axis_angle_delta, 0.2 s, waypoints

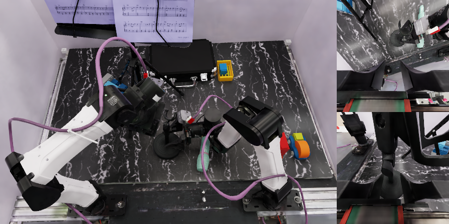R 228 54 66, -10 99 -5, 100 10 -1, 55. L 184 109 253, 44 -16 -88, -36 -93 -1, 50. Camera -176 22 945, 51 2 -86, -2 -100 -4

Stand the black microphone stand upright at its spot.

right position: 0.0 0.0 -0.1; rotation: -0.88 -0.24 0.41 0.5; gripper: 5.6
left position: 0.0 0.3 0.6; rotation: -0.96 -0.08 0.28 0.1; gripper: 5.1
